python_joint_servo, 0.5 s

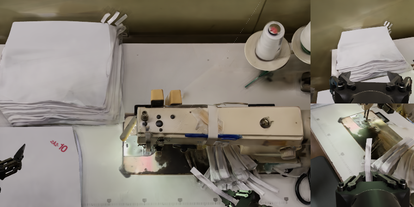R joints 35 5 -129 122 43 -3 10, 300 -216 61, 45 45 -77, 82 -55 16, 15. L joints 105 -37 -56 -125 -52 34 2, 413 337 210, 77 -22 -60, -26 -97 1, 89. Camera 114 -30 1335, 33 0 -94, -1 -100 0
right.servo_j([0.616, 0.090, -2.257, 2.136, 0.745, -0.056, 0.172])
right.gripper.move(0.015)
left.servo_j([1.826, -0.649, -0.984, -2.179, -0.902, 0.597, 0.034])
left.gripper.move(0.089)

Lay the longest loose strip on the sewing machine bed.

right.servo_j([0.432, 0.392, -2.160, 2.182, 0.894, -0.055, 0.472])
right.gripper.move(0.000)
